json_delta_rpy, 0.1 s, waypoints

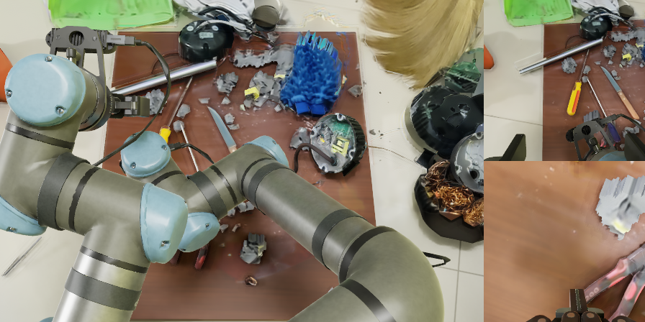R 315 205 68, -1 0 -100, 37 -93 0, 0. L 375 264 421, 47 1 -89, 0 -100 -1, 87. Camera -112 39 1263, 43 2 -90, 4 -100 0

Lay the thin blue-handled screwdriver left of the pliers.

{"right": {"position": {"x": 60.4, "y": -51.9, "z": 3.2}, "rotation": {"roll": 0.5, "pitch": 0.0, "yaw": 0.4}, "grip": 0.41}}
